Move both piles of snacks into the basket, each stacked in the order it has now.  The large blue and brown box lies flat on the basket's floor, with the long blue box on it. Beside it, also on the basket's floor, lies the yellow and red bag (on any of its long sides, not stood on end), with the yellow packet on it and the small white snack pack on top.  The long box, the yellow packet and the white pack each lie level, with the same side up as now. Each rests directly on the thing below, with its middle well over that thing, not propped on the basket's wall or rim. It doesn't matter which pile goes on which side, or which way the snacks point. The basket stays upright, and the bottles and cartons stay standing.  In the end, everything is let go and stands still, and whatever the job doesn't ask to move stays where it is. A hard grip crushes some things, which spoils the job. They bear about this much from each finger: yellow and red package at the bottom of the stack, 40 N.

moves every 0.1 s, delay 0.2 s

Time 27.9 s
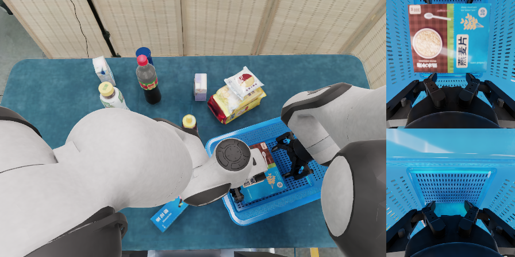C568 R568708304465593489532501405078e554554253 L528708289511599503533499406078e460558253

R499497494 L495495496
R499497495 L496495496
R498497496 L497496496
R499497497 L497498496
R498497499 L497500497
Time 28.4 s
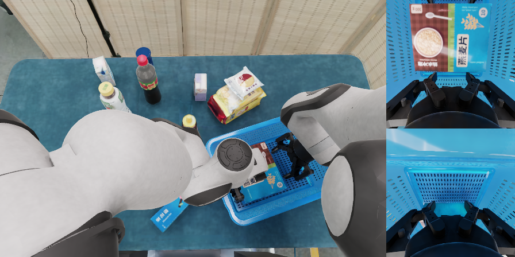C568 R568708303466593487534499406078e554554253 L527707289510599503534499406078e460557252

R498497500 L498501499
R497497501 L498501501
R497498501 L500501502
R498499500 L500501503
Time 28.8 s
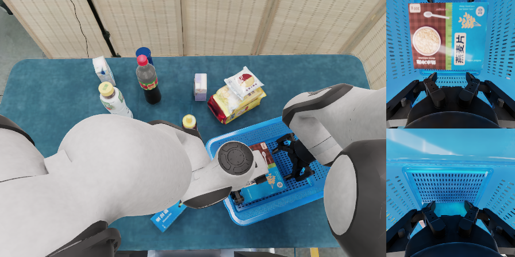C568 R568707303465593486534499406078e555554253 L527706287509600503534500406078e459557251

L500501502
R499501498 L501501502
R499501498 L501501501
R499501498 L502501501
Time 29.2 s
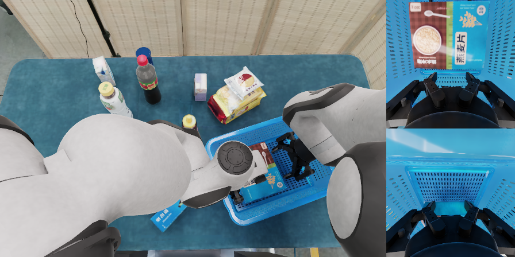C568 R568707303464592487534500406078e555553252 L526706288509600504534500406078e459557251

R500501498 L502501500
L502501500
L502501500
L502501501
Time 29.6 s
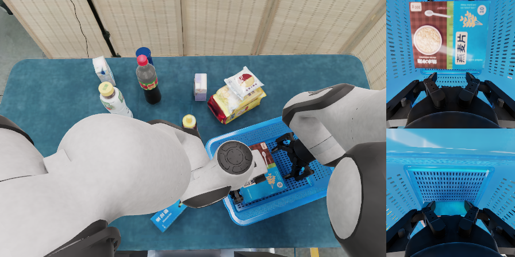C568 R568707303464592487534500406078e555553252 L526706288509600504534500406078e459556251

L502501501
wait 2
L500489500
L498476499
R497500500 L497463499
R495500499500500501500 L493452499
R491501497499500502500 L489445499
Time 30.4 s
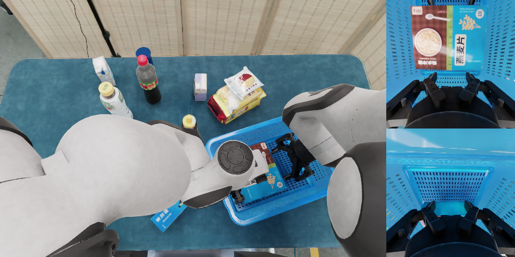C568 R568707303464592487534500406078e555553252 L528704288510599504535500406078e458556249

R488501496499500503500 L486444497
R485501496499500504500 L484445495
R483501496499501506500 L484448494
R483501496499501506500 L485455494
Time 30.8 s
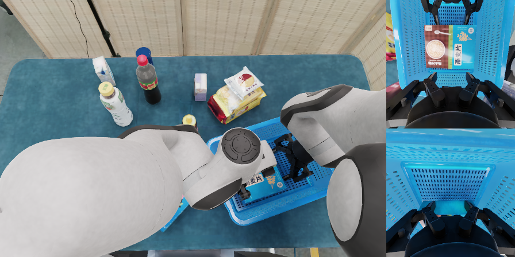C568 R566707302464592486535499406078e555553252 L529690289511599503535499406078e453550239

R483501496499502506500 L487462494
R486501497499501505500 L488477493
R488501498499501505500 L490489493
R489501499500501504500 L492497492
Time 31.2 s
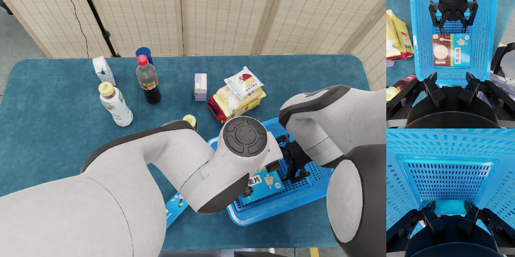C568 R564707301462591485535499406078e555553252 L527676289510599505535501406078e448546226

R491501500500502504500 L493502491497501500500
R491501500500502504500 L494502492497501500500
R491501500500502504500 L494501492
R493501501 L495500494
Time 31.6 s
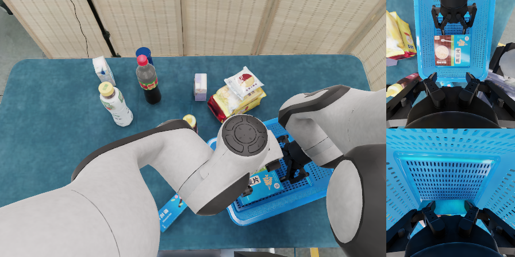C568 R563707300461591484535499406078e555553252 L526675289510599505535501406078e447546223

R497502501 L496498497
R499502501 L497497499
R501502500 L498497501
R502502500 L499498501
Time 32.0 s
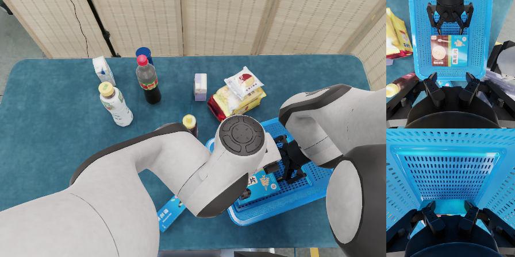C568 R561707300458589485533500406078e555553252 L525675287510599503534499406078e447546222

R502502500
R502502500
R502502500
R502502500
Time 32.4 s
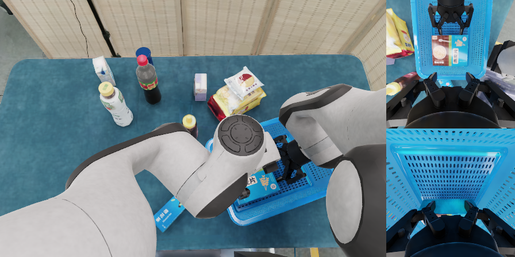C568 R560707300457589485534500406078e555553252 L525674287510599503534500406078e446546221

R502502500
R502502500
R502502500
R502502500
R502502500
R502502500
R501501501
R501500502
R501499503
R500499503
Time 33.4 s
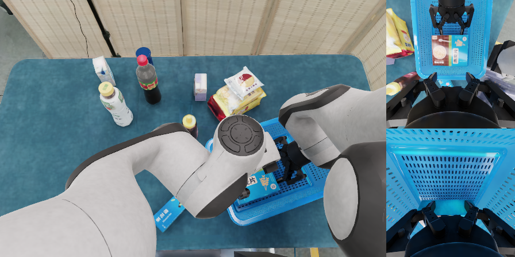C568 R561708300458589484534499406078e554553253 L525674287510599503534500406078e446546221

R500499503
R500500502
hold
hold
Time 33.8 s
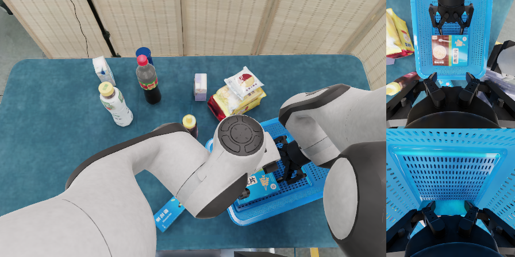C568 R561708300458589485534500406078e554554253 L525674287510599503534500406078e446546221

hold
hold
R505496502500500500473 L501501500500500500473
R511492503500500499473 L501501500500500500473
R515482504500500500476 L501501500500500500475
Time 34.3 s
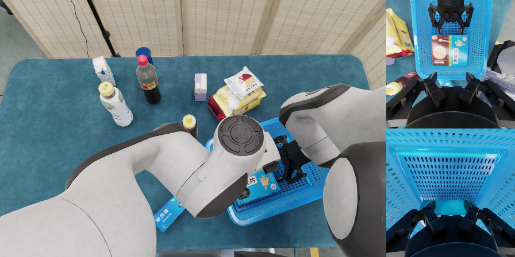C568 R561708300458589485534500406077e554554253 L525674287510599503534500406077e446546221

R518474504500499500491 L501501500500500500490
R514461502 L499500506
R507449501 L497499512500499499500
R499441502501502500500 L495498521
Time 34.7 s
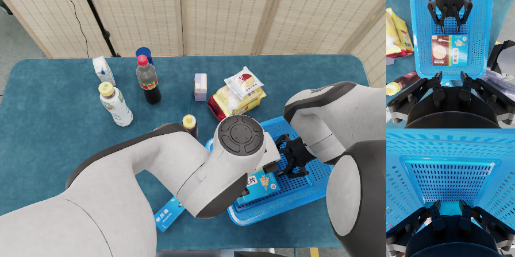C568 R565706302459590484535500406051e556553252 L525675287510599503534500406051e446546221

R493438503502503500500 L493497529500498499500
R490444510503502499500 L492497535501498498500
R489454515503501499500 L493497538
R491462529503499498500 L494497539502498499500
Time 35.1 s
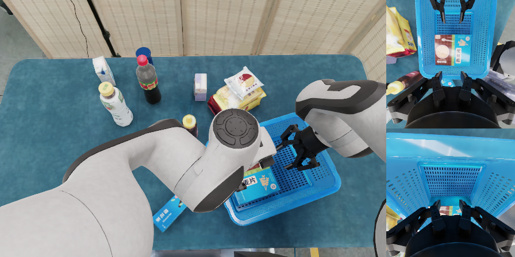C568 R567693306460590484534498406051e561549242 L523674291510599503535500406051e446546222

R493466542503497497500 L495497541502498499500
R494469556503494495500 L495497544503498499500
R496471565503493494500 L494497547503498499500
R497477569502491493500 L493496555502497499500
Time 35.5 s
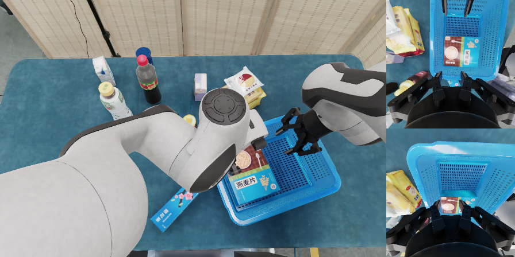C568 R564681315459591489535504406051e563547236 L520673301512599504538499408051e446546227

R498482572502491492500 L492495561501496498500
R498488574502491492500 L492495568501495498500
R498490577502491491500 L492495571500495498500
R499494578501493491500 L492495571501495499500
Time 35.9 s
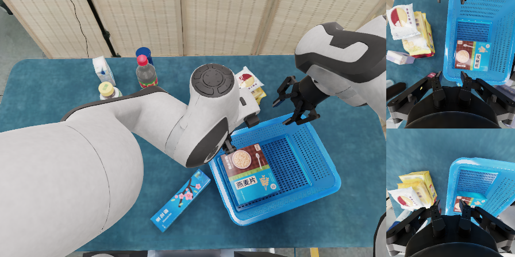C568 R562672335464593491543508410051e559549243 L517672315514599506543500410051e447547234

R500495579500494490500 L493494570501495499500
R502497574499497490500 L494495563501496500500
R505498569499499490500 L496495555501497500500
R506501556498501492500 L498499541501498500500
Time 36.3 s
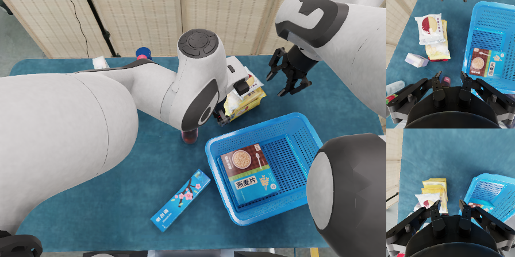C568 R559670357473596490551506414051e551556258 L514670334517598508549499413051e447550244

R508503544498502493500 L500502530501498500500
R508507530499503495500 L500509519
R508511520499503497500 L500513513
R507506511500503498500 L499510510
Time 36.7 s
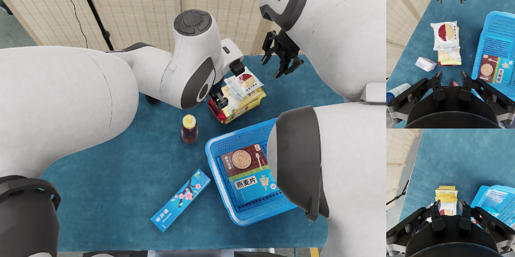C568 R558672372481597489554501416051e546566270 L513671345519598509552498415051e447554252

R506499507500504499500 L499505509
R505493506501503500500 L499499509503500501500
R504489505501503500500 L499495509503500501500
R503488505501503500500 L498494508503500502500
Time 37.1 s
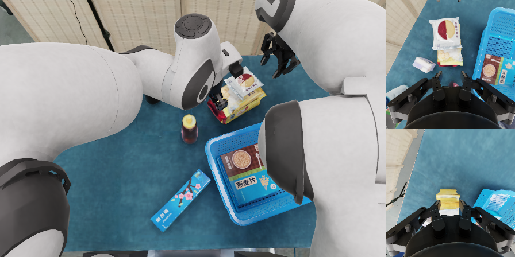C568 R559677375482598487554499416051e546570274 L514675346519598508552496415051e447555255

R503489504501503500500 L498495506
R503490503501503500500 L499497503
R502493501
R500495499
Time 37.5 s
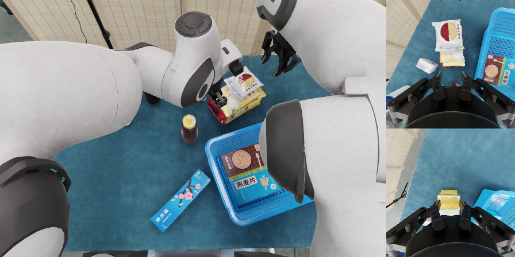C568 R560676376482598488553500415051e546570274 L513674348518598510551499414051e447555255

R499497497 L501500498
R498497497
R499497497
R500498497
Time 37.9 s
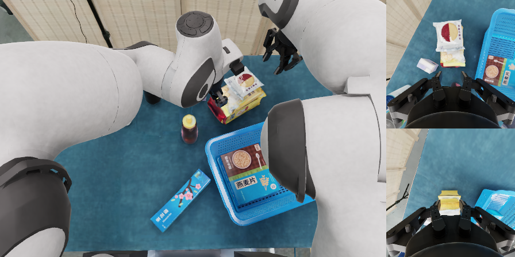C568 R560675377482598489552500414051e546570274 L513674348518598510552500415051e447555255

R500499497
R501500496
R501501496
R501502496
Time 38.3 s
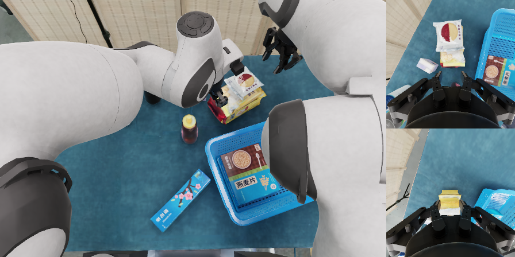C568 R560674377482598489552500414051e547570274 L513674348518598510552500415051e448555255

R501501497
hold
hold
hold
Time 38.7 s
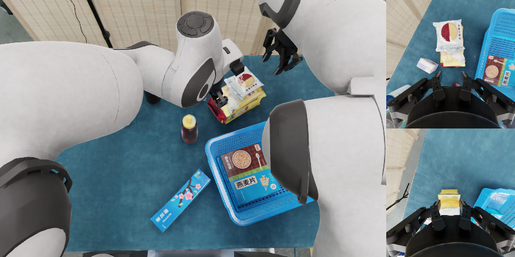C568 R560674376481598489552500414051e547569274 L513674348517598510552500415051e448555255

hold
hold
hold
hold
hold
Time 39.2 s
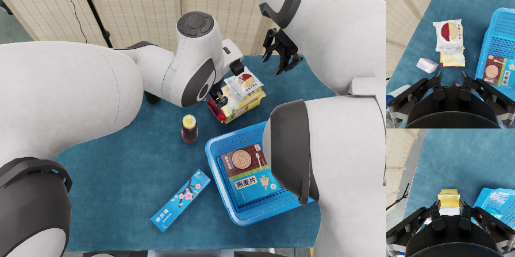C568 R560674376481598489552500414051e547569273 L513674348517598510552500415051e448555255

hold
R500514500 L499512500
R500527500 L499526501500501500500
R500544500500501500500 L499543501
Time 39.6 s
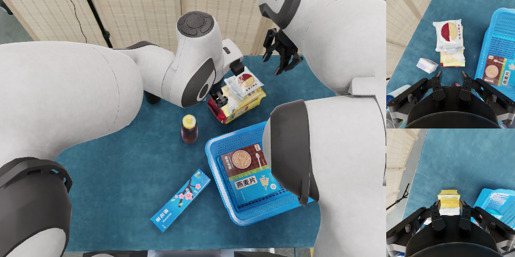C568 R560674376482598489552500415051e547569273 L513674348517598510552500415051e448556256

R501556501 L500559502
R502562503 L501565502
R502563506 L502566502501500498500
R501554508 L503555502
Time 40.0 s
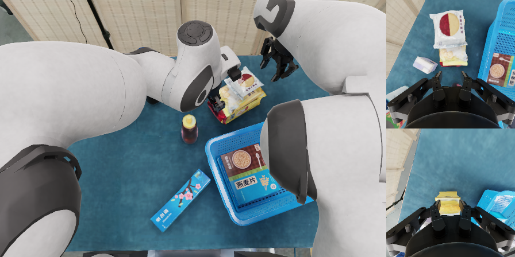C568 R560684374483598489551499414051e546571275 L512683348516598510551500414051e449558260

R501545509 L503545502
R500529510 L503527502
R500517511501500503500 L503514503
R500508512501500503500 L503505504
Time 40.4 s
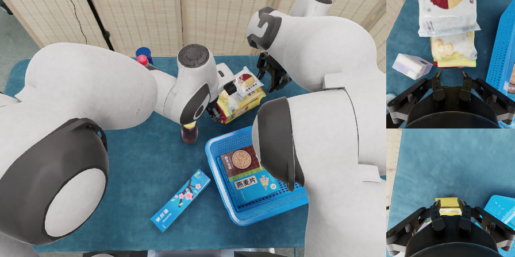C568 R560698373485598488551497414051e545576279 L512699347517598509550499414051e451565268

R499505512502500503500 L503502505
R499505512502501503500 L503502505
R499506512501501503500 L502503503
R501506511 L502504502
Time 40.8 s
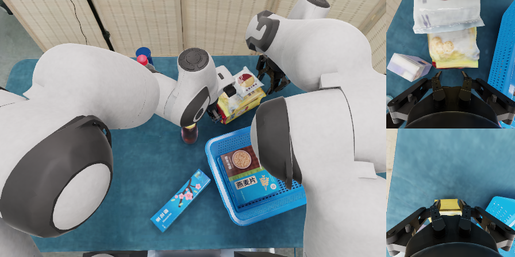C568 R560700373485598488551498414051e545578280 L512700347517598510551500414051e452566269

R502506508 L501504501
R501505504 L501504500
R500503501 L501503500
L500501501
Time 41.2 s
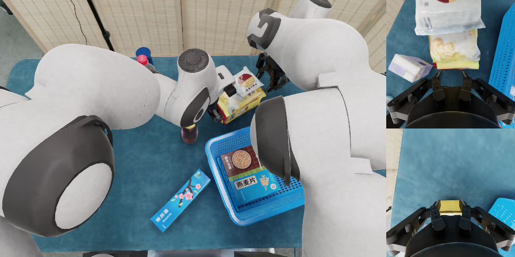C568 R560701376482598490550500414051e545579282 L513701348518598511551500414051e452566269

R500498499
R500497498
R501497498
R500498498
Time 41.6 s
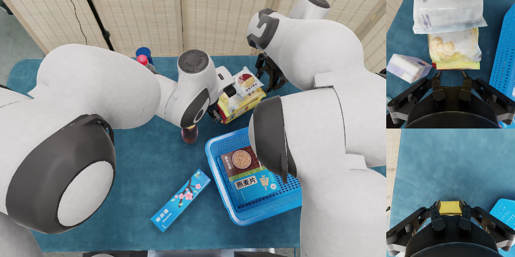C568 R560702376482598489551499414051e545581283 L513701348518598511551500414051e452567270

R499498498
R498498498
R498498498
R499498498
R499498498
R500499498
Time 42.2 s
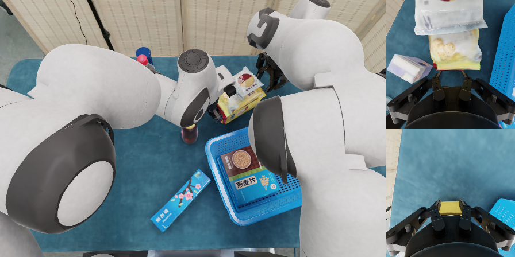C568 R560702376482598489551499414051e545581283 L513701348518598511551500414051e452567270

R500499498
R500499498
R496499496 L504500501
R492499494 L508500503
R490499492 L510500504
R489498492 L511501505
R489498492501500501500 L512502506
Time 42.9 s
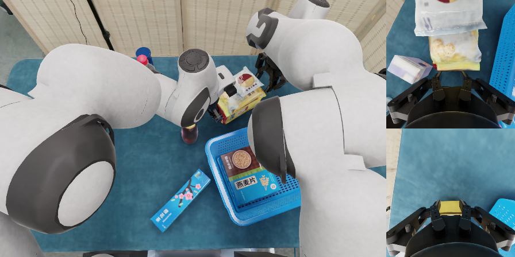C568 R559702376482598488551499414051e545580282 L514701349518598511551500414051e452567270

R489498492 L512502507500500499500
R490499492500501502500 L512503507
R490499493500501503500 L512503507501500497500
R491499493 L511502507
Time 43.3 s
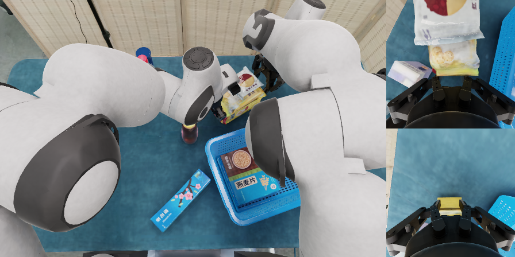C568 R556701374482598488552499414051e544579282 L516700350518598511551500414051e453568270

R491499494 L511502506
R491499494 L511502506
R492499494 L510502506
R492499494 L510502506
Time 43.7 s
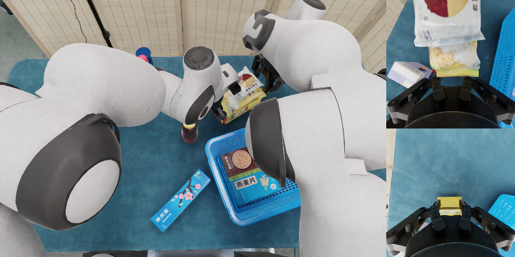C568 R556701374481597488551499414051e544579281 L516701350519598511551500414051e453568271

R492499494 L510502506
R492499495 L510502506
R492499495 L510502505
R491499496 L509502505
R491499497 L509502505
R491499497 L509502505
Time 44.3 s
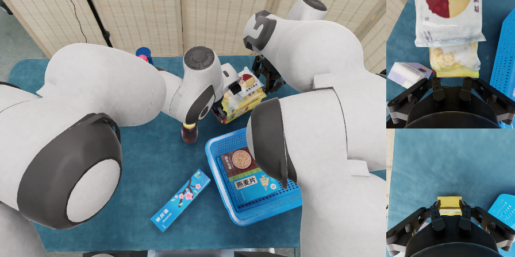C568 R556701373481597488551500414051e544579281 L517701350519598511551500414051e453568271

R491499497 L509501505
R491499497 L509501505
R491499497 L509501505
R491499497 L509501505
R491499497 L509501505
R491499497 L509501505
R484500493498499504500 L516502508502500495500
R478500490497499506500 L522502512503500493500
R475493488496499507500 L525493513504500492500
R473485487496499508500 L527483515504500491500
R473474487496499507500 L526468514504500492500
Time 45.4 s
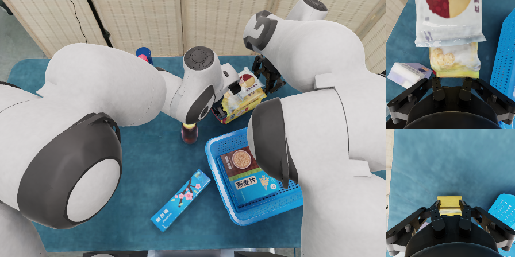C568 R556701373480597488550500414051e544578281 L517701350519598511551500414051e453568271

R472463487496499507500 L526453514504500492500
R477453482496501506500 L529440511504502493500
R481447476495502505500 L532428507504504494500
R491441465494508504500 L540418500503510495500
